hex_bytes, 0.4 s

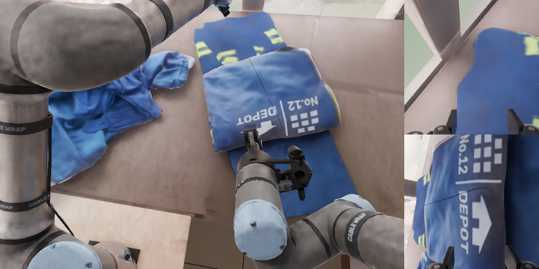R 74 638 278, 9 64 76, 17 74 -65, 60. L 8 654 755, 37 92 13, 44 -5 -90, 60. Camera 757, -8 90 43, 100 8 0

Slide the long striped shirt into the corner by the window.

80080080080080080050682A77F8147C97B492A51D
